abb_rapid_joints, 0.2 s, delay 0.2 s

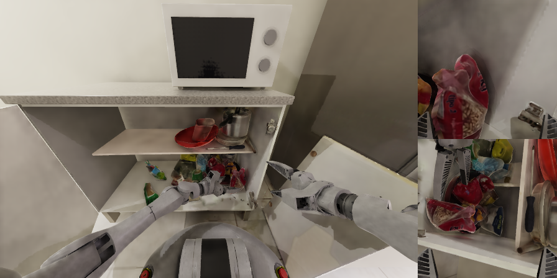R joints -123 -43 46 -164 -35 -17 36, 391 -256 412, 82 20 -53, 52 12 85, 119. L joints 34 29 46 -92 -32 18 -17, 539 -128 187, 47 -78 -41, -82 -56 13, 119. Base. Camera 38 24 813, 86 -1 -51, -1 -100 0
T_ROB_R: MoveAbsJ [-123.1,-42.7,46.3,-164.5,-35.1,-17.2,36.1], vmax, fine, tool0;
T_ROB_R: g_MoveTo 119.2;
T_ROB_L: MoveAbsJ [33.7,29.4,46.1,-91.8,-32.3,18.4,-17.1], vmax, fine, tool0;
T_ROB_L: g_MoveTo 119.2;
Set_base [0.0,0.0,0.0];

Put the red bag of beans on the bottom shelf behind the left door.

T_ROB_R: g_MoveTo 120.0;
T_ROB_L: MoveAbsJ [32.4,30.0,47.8,-91.0,-32.1,17.0,-17.5], vmax, fine, tool0;
T_ROB_L: g_MoveTo 119.9;
Set_base [-0.1,0.1,0.0];
